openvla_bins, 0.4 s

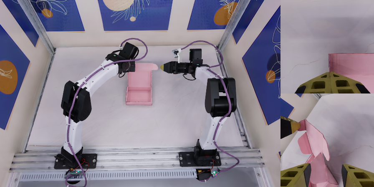R 130 -147 1024, -88 -10 46, 47 -16 87, 41. L -77 -153 1020, 1 -12 99, 100 1 0, 0. Camera 955, 0 -51 -86

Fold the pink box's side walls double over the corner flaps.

128 128 128 128 128 128 112 128 128 128 128 128 128 0
